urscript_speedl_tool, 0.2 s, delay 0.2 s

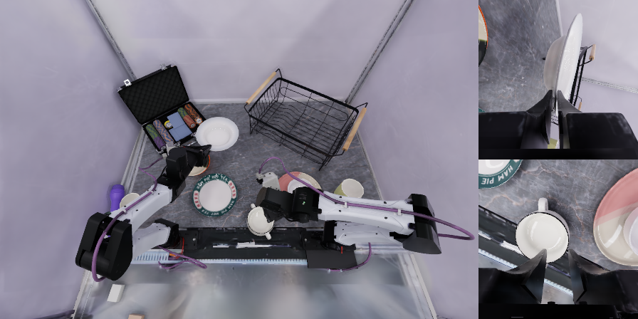R 91 742 199, -28 88 38, 89 9 44, 34. L -150 690 451, 24 35 90, 15 -93 33, 6. Camera 851, -2 87 49, 100 3 0

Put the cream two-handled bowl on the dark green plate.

speedl(in_tool([-0.001, 0.000, 0.001, -0.01, 0.00, -0.03]), a=5) # right
rq_move(149) # right
speedl(in_tool([0.000, 0.000, 0.000, 0.00, 0.00, 0.00]), a=5) # left
rq_move(255) # left
